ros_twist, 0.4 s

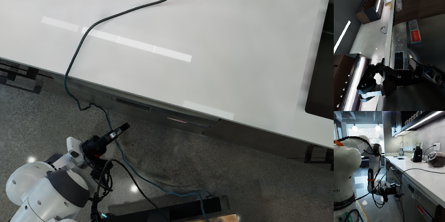R 467 36 -106, 37 -88 31, 26 -22 -94, 88. Camera 327 -85 1074, 14 -3 -99, -17 -99 0

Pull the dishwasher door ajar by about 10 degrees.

twist: {linear: {x: 0.003, y: 0.041, z: -0.068}, angular: {x: -0.11, y: -0.16, z: 0.42}}
gripper: {position: 0.088}
